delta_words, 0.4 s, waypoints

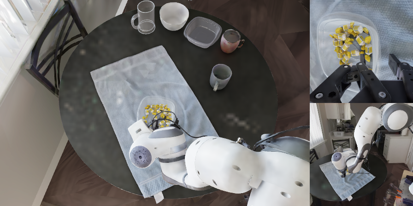R 4 1057 409, 14 82 56, -16 57 -80, 42. Camera 1116, 0 89 46, 100 0 0

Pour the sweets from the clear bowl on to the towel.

R left 10 down 11 away 11 tipleft 1 close 4
